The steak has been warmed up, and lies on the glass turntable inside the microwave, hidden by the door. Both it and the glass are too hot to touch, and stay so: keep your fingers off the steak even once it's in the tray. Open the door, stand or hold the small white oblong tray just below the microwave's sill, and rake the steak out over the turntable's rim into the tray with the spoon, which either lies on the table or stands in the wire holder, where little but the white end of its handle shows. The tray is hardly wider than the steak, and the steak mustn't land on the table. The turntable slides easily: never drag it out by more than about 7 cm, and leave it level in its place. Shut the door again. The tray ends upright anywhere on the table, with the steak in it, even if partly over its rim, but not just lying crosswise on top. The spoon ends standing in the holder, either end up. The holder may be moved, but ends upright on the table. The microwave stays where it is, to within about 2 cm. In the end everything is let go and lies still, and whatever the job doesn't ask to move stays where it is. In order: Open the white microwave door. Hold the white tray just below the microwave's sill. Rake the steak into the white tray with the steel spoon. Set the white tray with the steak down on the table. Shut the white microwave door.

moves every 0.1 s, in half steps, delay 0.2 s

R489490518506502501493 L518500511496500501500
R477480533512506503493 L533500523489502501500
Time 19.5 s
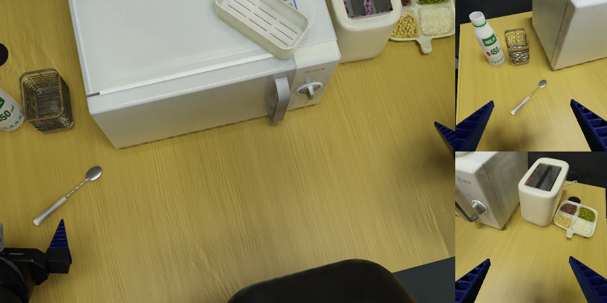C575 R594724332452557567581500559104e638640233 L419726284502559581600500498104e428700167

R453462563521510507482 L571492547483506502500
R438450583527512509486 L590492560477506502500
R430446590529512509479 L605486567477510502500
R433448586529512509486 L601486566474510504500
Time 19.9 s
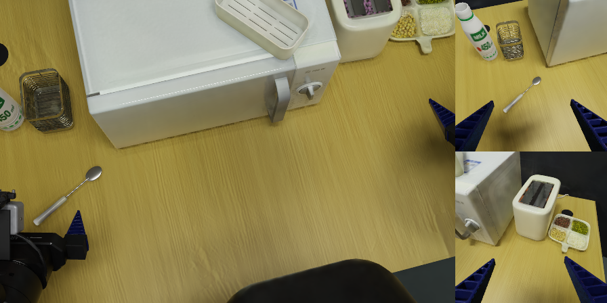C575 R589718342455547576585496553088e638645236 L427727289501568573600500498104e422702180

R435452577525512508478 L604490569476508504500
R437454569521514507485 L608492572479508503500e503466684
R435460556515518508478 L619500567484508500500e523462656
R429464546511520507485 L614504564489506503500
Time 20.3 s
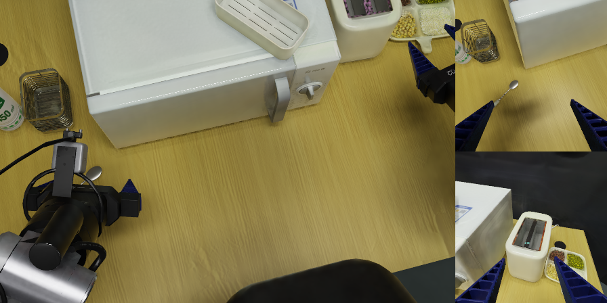C575 R577708359462529588590492542061e637655247 L448725302504580559600500494104e417703217

R425470529504524507487 L626516556498506501488
R425472518500526508494 L625518552506504500488
R424476506494526509500 L628528542517502498478e556502547
R429480497490528508500 L629532538525502498484e556508533
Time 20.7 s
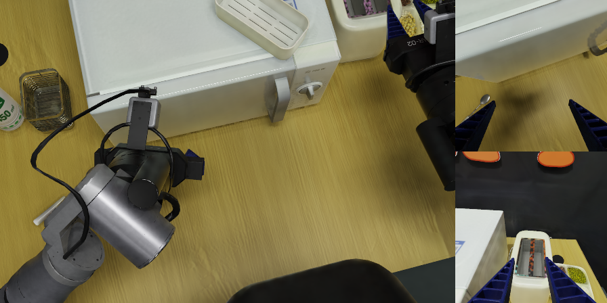C575 R565701368478523595597494524040e630666262 L473727315505583556600500491096e427700241

R429484486488528507500 L630540531531504500476
R431488481485530509500 L633542527533502498483
R438492476484528508500 L621546520532502498477
R443494473482526508500 L609544519529502499485
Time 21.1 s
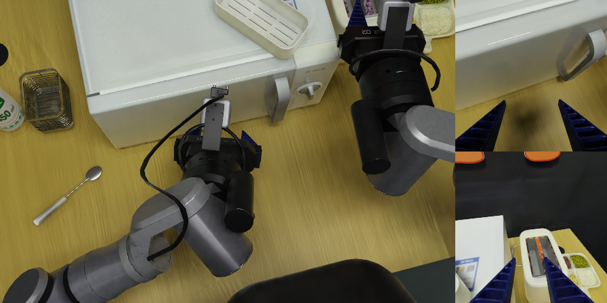C575 R552698367498530595600500502039e613680278 L499733324506569572600500492068e441703247

R454496476482524506500 L578542526521500499488
R460498478484520504500 L560542532513500499495
R466500479487518503500 L529540542508500502500e528486521
R484488484490522498500e454306561 L517534546e517478531
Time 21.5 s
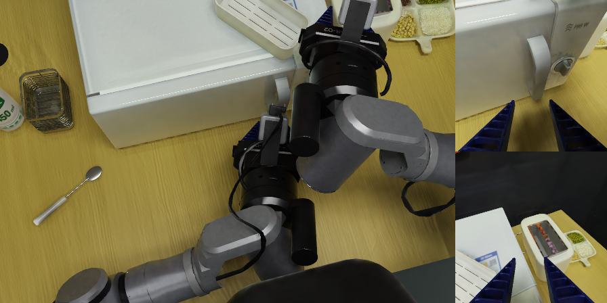C575 R541699361513543589598505483039e591682291 L519740330508554584600499491047e454708246

R474484479486526499500e417350535 L502524548
R457490473481530501500 L503522538
R439490464478536507500 L501512521500500500460
R433494456473544510500 L500502506500498500460e498484518
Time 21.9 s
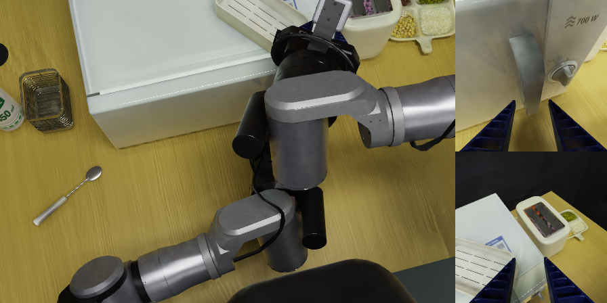C575 R534699355526555579594504466039e579651301 L522747338508552585600500491046e458706250

R444490467478536507500e397450484 L502498500500500498468e495482519
R460490478484528504500 L500496502502500500478
R484494492493516502500 L500498502501500502478
R494498499 L500498502500500502478
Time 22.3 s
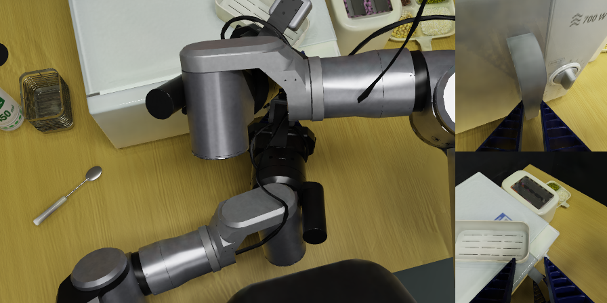C575 R522699346541569559582500443039e558639301 L522748340508552585600499491023e459703252

hold
hold
hold
hold
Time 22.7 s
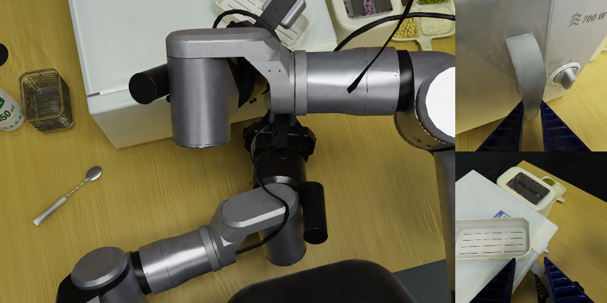C575 R521699346543571556579500439039e554639300 L522748340507552585600500491023e458703253

R508512510 L501498488500506500490
R516526520 L500498473500510500490
R529542532 L501500438502522500490
R532548537e520498503 L500500411502534499490
R531544533499498498500e514490501 L491500388500542498490
R527530532 L483502378500546500490
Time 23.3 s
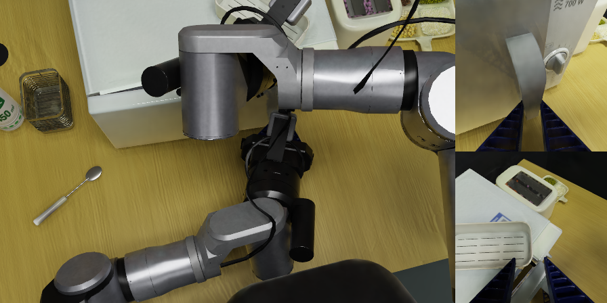C575 R523705350542571556579501439039e556641301 L523748331518552584598500479023e449704250

R516518516500500498461 L473502378500548500490
R509508506500500500461 L465500378500550500490
R501502502500500500476e497480495 L451500383500542500490
Re493476494 L444500387500536500490e403450416
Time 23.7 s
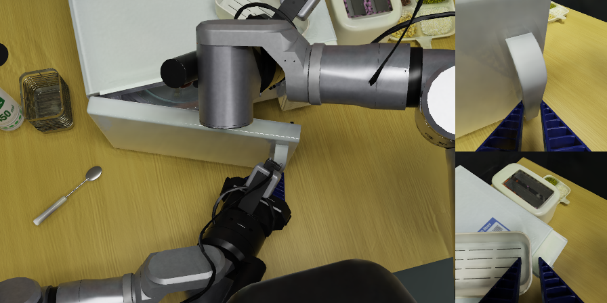C575 R527710355543571556580500440014e558640301 L519749306546552572585499447023e426699240

R503490497 L434502395500524502490e418452401
R506478493 L426502399500516500490
R503474486500490500500 L416502407500504500490
R502474482502482500499 L408502413
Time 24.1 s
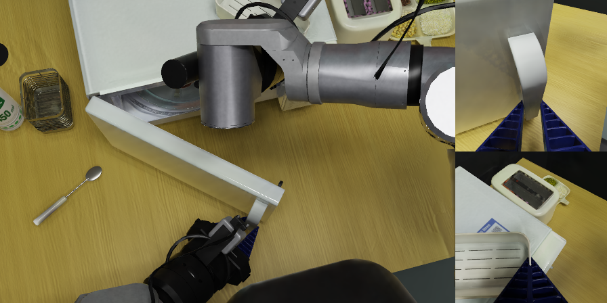C575 R528709354543571556580500440002e559637300 L508749283562552559569500428023e407688223

R505482472500468500499e553456493 L405502425498490501490
R504488466500456502499e573458489 L405502435498486501490
R510496459500450498499 L415502452500486502490e503452381
R509500457499448498499 L425504463500488502490e517462391
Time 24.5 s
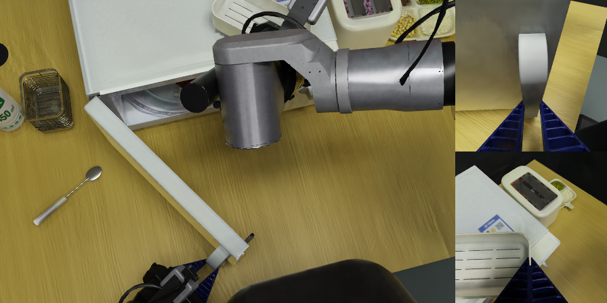C575 R529704350532571563589501454002e567631299 L490749266561551560571499429022e398676199

R510504453498444500499 L431504472500488500490
R512508451498442500499 L432504477500488502490
R511522449497450497499e591512475 L429504480498486501490
R507528454496458499499e573520479 L424504481500486502490
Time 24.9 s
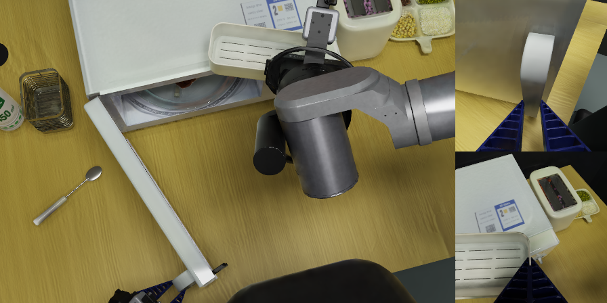C575 R530703343505570571600501491002e585628296 L477749258557551564575500433023e402669176

R497538462496468501499 L411504484500484502490
R497544470496476499499 L403504486500484502490
R492564473497486497499 L419504492501486502490
R491578479 L436504499501488504490
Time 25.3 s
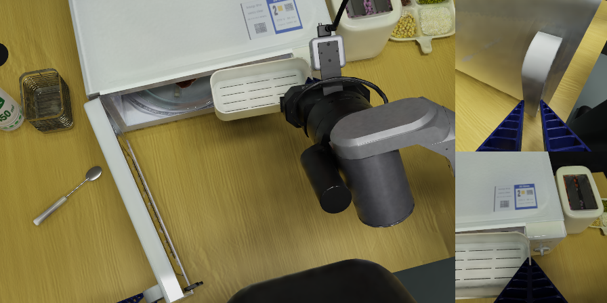C575 R530708336486570570598500520002e598631293 L464749253554551567579498438023e416669157

R481602477494498499499 L459502506501492504529e503496497
R481616479 L473502510501494504530
R479620478495502497499e454600528 L477492494501496502524
R477616478495502497499e458606518 L483482471500500500506
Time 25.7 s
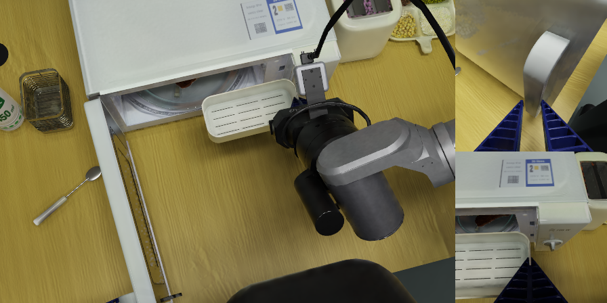C575 R525723333482569570597501524002e594641297 L455749252550552570582500442035e421668152

R470608480 L460478461499496498500
R468600482 L444474461
R467594484 L421494484502494499495
R465590483e455582489 L411514511504492499495
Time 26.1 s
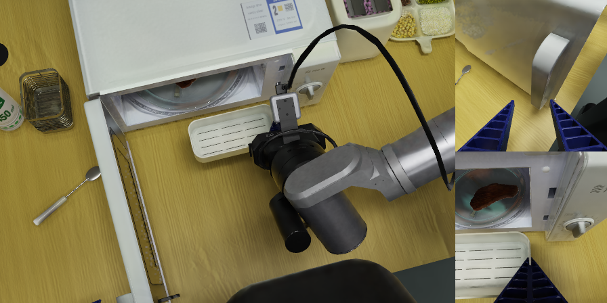C575 R518744329482570569597501524002e584660300 L448745248549551571582500443049e424666149

R461584484e459582482 L412526538505490497492
R459584484 L419530550505492497495
R468562490 L423538569505494495500e451554564
R482548491 L421544585505494495500e447560581
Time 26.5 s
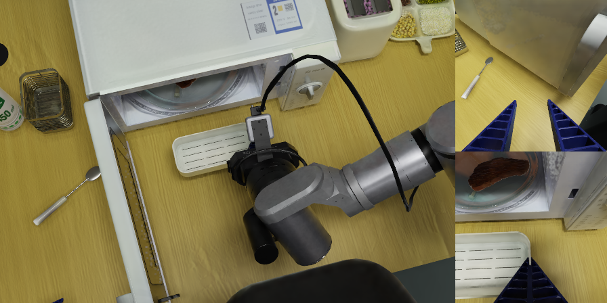C575 R509761327483570569597501523002e575675298 L432748251546548575585500447042e422672153

R493526494 L424550597505496497500
R499514496e500512494 L429552604507496498500
R502506499e505508497 L434548601507496498500
R503506497 L439546594505496495500
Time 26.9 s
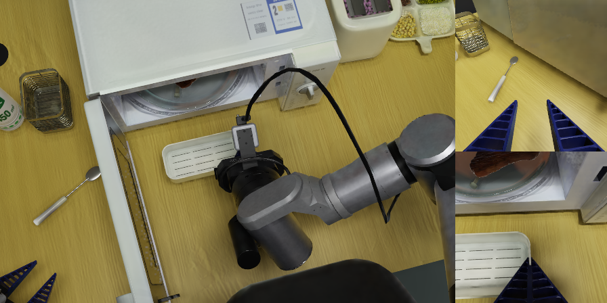C575 R505768326483570569597501523002e569682296 L416756269545543578587500450041e413685169

R502504499 L456534569
R503504497 L469526548
R502504499 L485516519
L497506505
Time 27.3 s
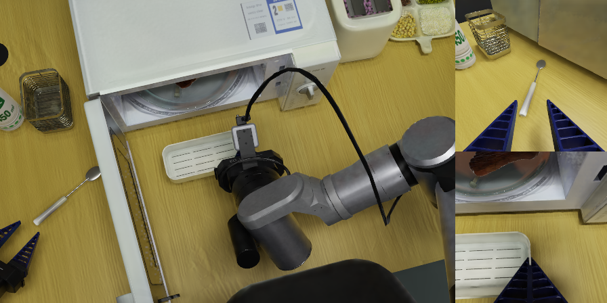C575 R505768325483571569597501523002e570683296 L405764286544540580587500451041e411696189

L503504497
L505504497
L503504497
L503502497
hold
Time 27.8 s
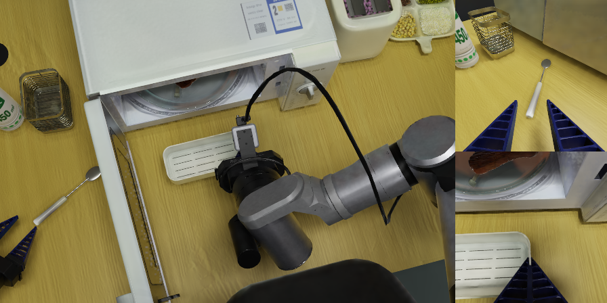C575 R505769325483571568597500523002e570682296 L404765288544540580588500452041e411697193

hold
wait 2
R499504514 L504516507
R497508528 L508532516
R499510547 L514544526502500499494
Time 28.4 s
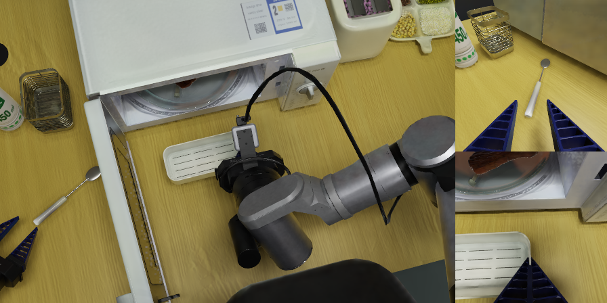C575 R505769326483571568597500523002e570682296 L404766288544540580588500452041e411698194

R497512555502502500499 L513548530502500500494
R498510551 L513542524500500500495
R495512538 L507532520
R494510523 L503524513
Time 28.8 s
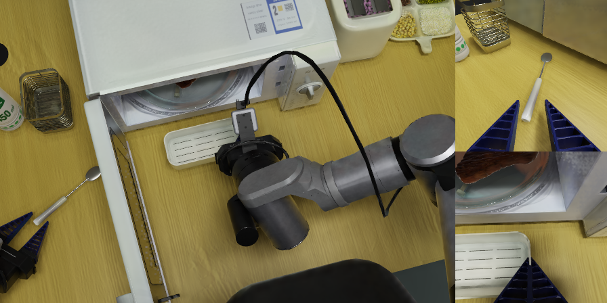C575 R505772334484571569597500523002e569682296 L407775292544539581588500452035e414702203

R495510513 L501518511
R497508503500502500525e500514494 L499510504500500500483
R499506498498502500525e501512494 L501502504500500500483
R499504496498500500517 L500498502500500500490
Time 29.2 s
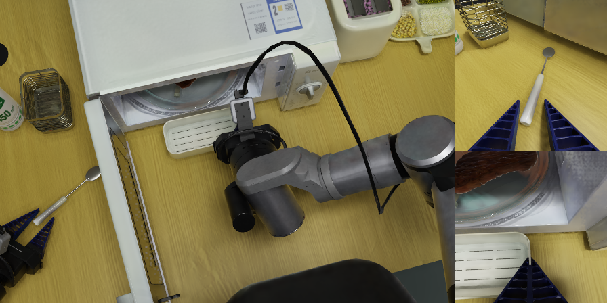C575 R504773339484570569597500522005e568682296 L408779294544539581588500452031e416704212

hold
hold
hold
hold
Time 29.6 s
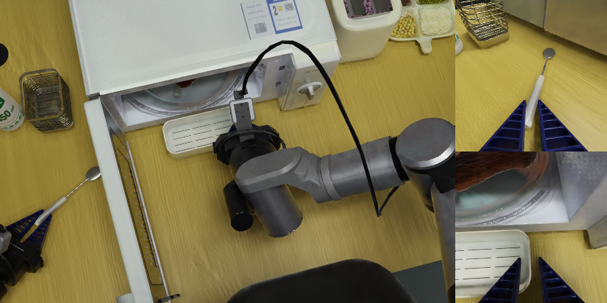C575 R504774339484571569598500522025e568684295 L408779294544539581588500452018e417704213

L498500500500500500482
L498500500500500500482
L498502501500500502491
L500500500500500502492
L500500500500500500492
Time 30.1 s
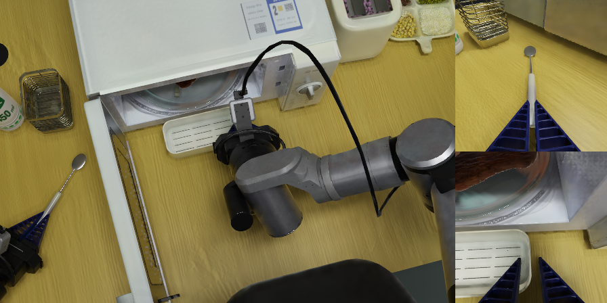C575 R504774339484571569598500522025e568684295 L408779294544539581588500452009e417704213

hold
hold
L503500503
hold
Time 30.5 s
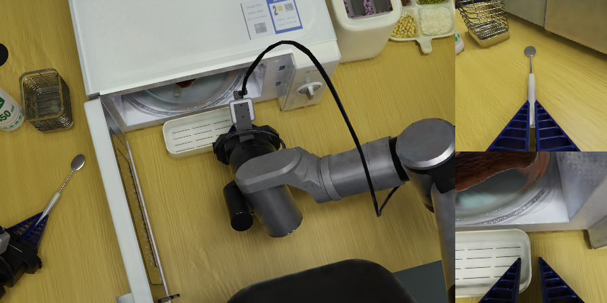C575 R504774339484571569598500522025e568684295 L407779294544539581588500452009e417704213

hold
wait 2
R503486486 L500490498
R506474475 L501478496
R514460462502498500500 L501460494502496500492
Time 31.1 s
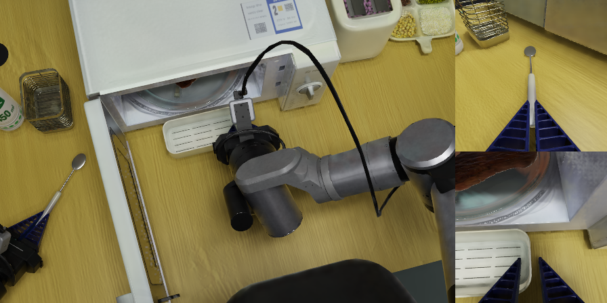C575 R504774338484571569598500522025e569683295 L408779294544539581588500452009e416704211

R517450455503496503500 L505446497504490499492
R537458460507482506506 L515440500509478496492
R557468469513472507506 L519440505514468495492
R579484474515466506510 L529436507516460492492
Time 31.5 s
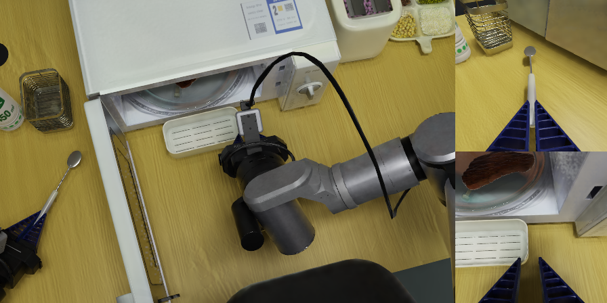C575 R507765331481569570597501526026e576680296 L408772294539538584591499458009e416703196

R579490472515462508508e641482455 L532428514517456490492
R584494478513466507510e639482440 L535416525513460491492
R580494479513468507506 L534406535508466492492
R565490485513472507508 L538404545503476495492
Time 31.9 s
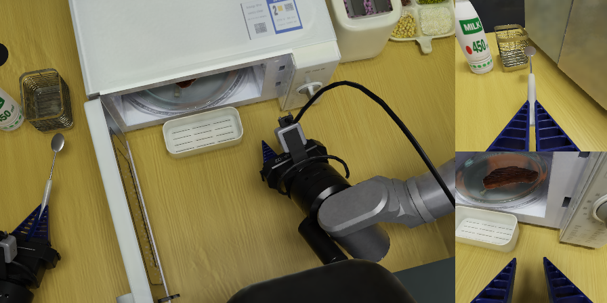C575 R521760328458558570587502550038e599675291 L413759296513528595599497487009e423703178

R567498486509474504505 L540408547497482495492
R552498490508480502505e556484450 L540404555495488495492
R545502495506488500500e541494459 L544398563493492494492e414442571
R519498499503494503500 L545388569491492496492e425446595
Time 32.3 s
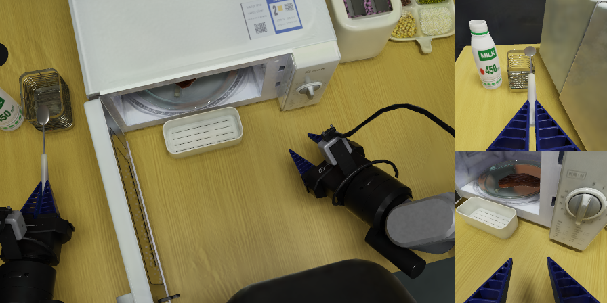C575 R533757325441549564574501568047e617669281 L418742305495528596599491507009e417696177

R510502502 L548380574491492496492
L553378567487496501492
L558384556484500504492
L570390532481510512492
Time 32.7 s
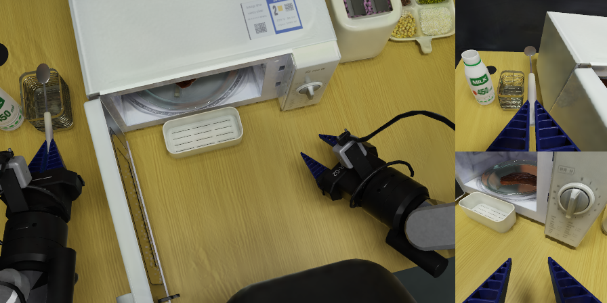C575 R537757324438547562571500571049e621668276 L426721318489538592598488517009e402684196

L579400514475516516492
L590412487469524525492e511448622
L600420471466530529492e528444629
L611434451461538533492
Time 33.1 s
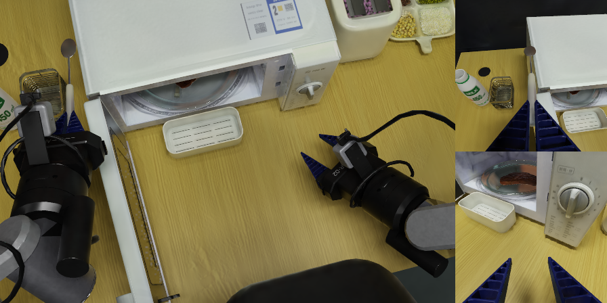C575 R537757324438547562571500571049e621668276 L440703321491555583599500511009e399673222

L612442441459542539492
L607468452464542545492
L599494467467540548492e597394605
L586536484474538555492e606404586
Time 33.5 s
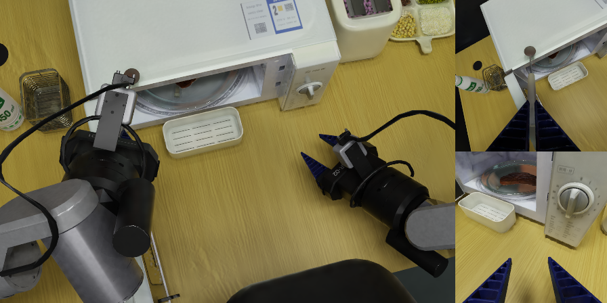C575 R537757324438547562571500571049e621668276 L462693310494576564595524481009e410660248

L571558505485536560492
L560592515488536563492
L550604529495536563492e633506552
L533602541498538559492e610510532
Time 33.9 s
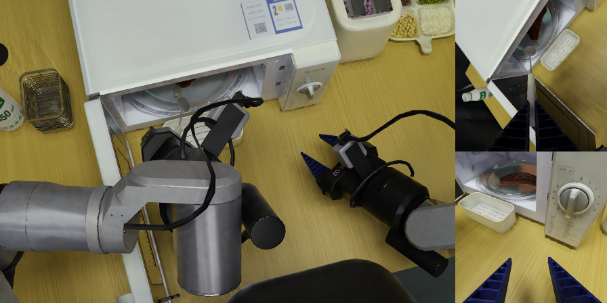C575 R537757324438547562571500571049e621668276 L480702308479581554570551451009e433648267

L519592554503542554492
L502578565507546545492
L494570566506552541492
L484552554505540530492e508502500
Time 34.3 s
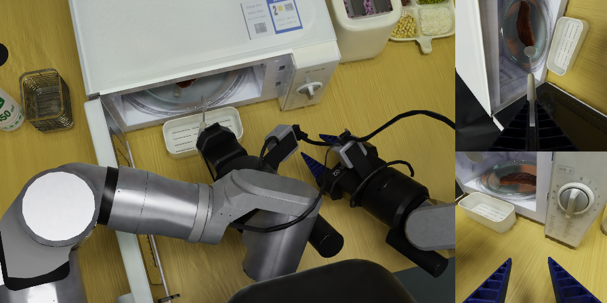C575 R537757324438547562571500571049e621668276 L488723317467570563527572436009e453651274

L487540536503528521492e504504501
L494512523503514511492
L497504505
hold
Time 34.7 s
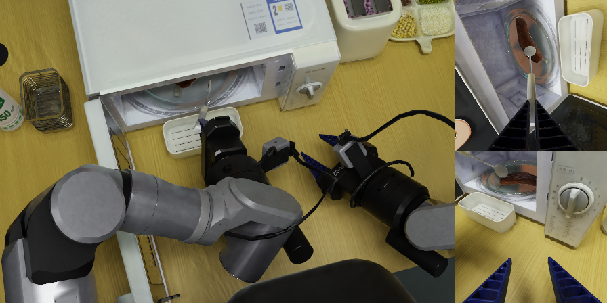C575 R537757324438547562571500571049e621668276 L486732327472561574496576435009e456653274

hold
L496510524506500500492
L493520546513502499492
L484534572521502499492
L481542592529500499492e493590488
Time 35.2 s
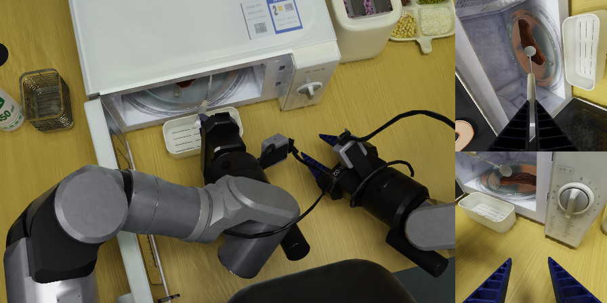C575 R537757324438547562571500571049e621668276 L486734331473559576495578438009e456656274

L477546593529500499492e492606482
L476552581523498498492
L483544560519498499492
L486544540515498500492e515574473
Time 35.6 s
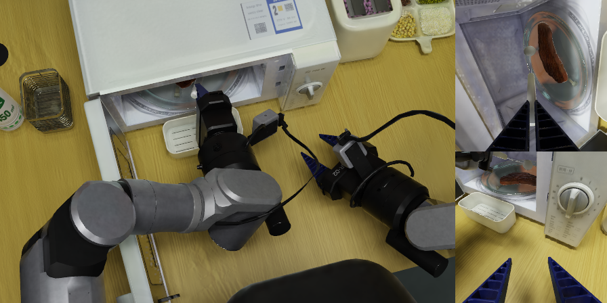C575 R537757324438547562571500571049e621668276 L484742349476543587495589454009e456671271

L488540522508498500492e505570470
L485542509504496499492
L498512491496498501492
L502492476485500502492
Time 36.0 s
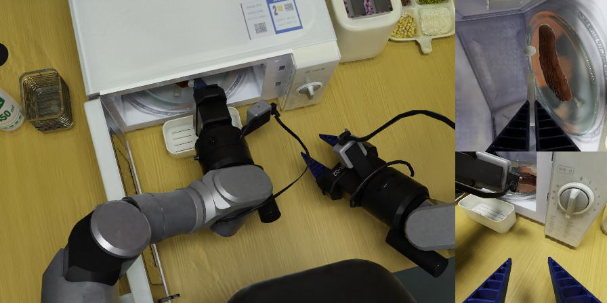C575 R537757324438547562571500571049e621668276 L482750356476535590496593463009e458683267

L503470470475502500492e448470510
L501464463469502500492e444464509
L501464463467502500492
L506460468467504502492
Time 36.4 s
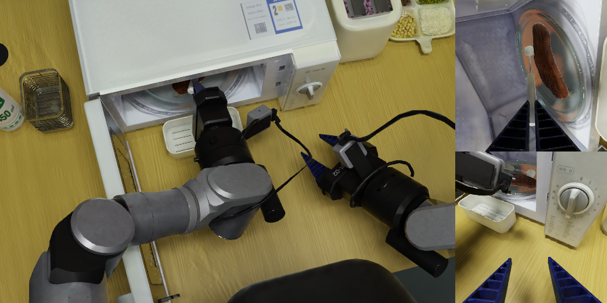C575 R537757324438547562571500571049e621668276 L482749351475547585494587451009e454681268

L504466476473504501492
L502470484479504501492
L500484494489502501492
L500490502
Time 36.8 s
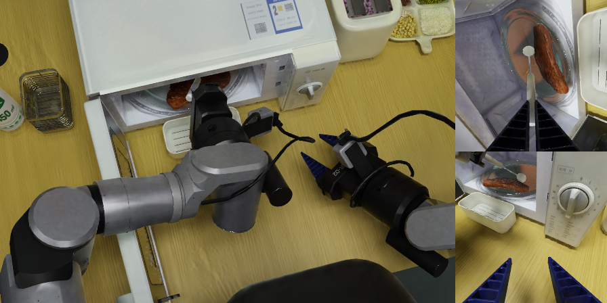C575 R537757324438547562571500571049e621668276 L482743344476564573491573432009e448672270

hold
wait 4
L530494505496500501492
L559490511491500502492
L551484500483502502492
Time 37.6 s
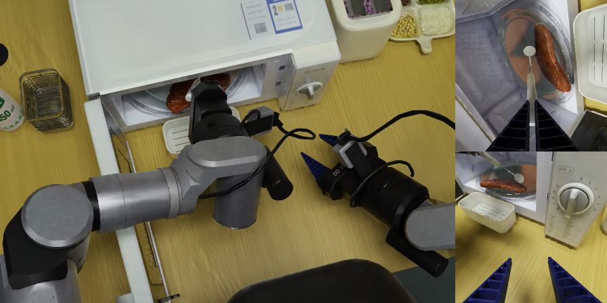C575 R537757324438547562571500571049e621668276 L482741344475567570490571430009e448670271

L517478488477504502492
L498478483479504503492
L494482484481504501492
L494490490489502501492
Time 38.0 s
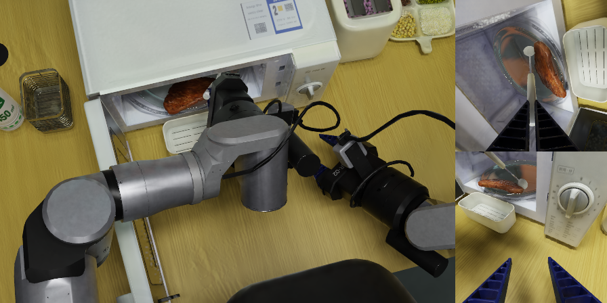C575 R537757324438547562571500571049e621668276 L490739343476575561487560421009e454667272

L497492495496500501492
L493504502506494500492
L489510512517488496492
L473520501517480498492
